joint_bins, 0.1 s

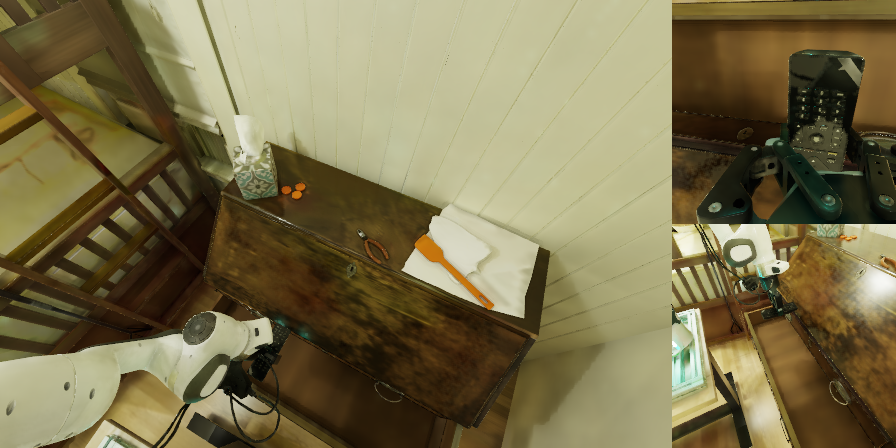R joints 52 19 -53 -151 8 167 -2, 443 -78 70, 6 -23 -97, 7 97 -23, 55. Camera 425 -304 1021, 47 20 -86, 39 -92 0

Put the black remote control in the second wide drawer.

107 138 149 130 131 139 127 43
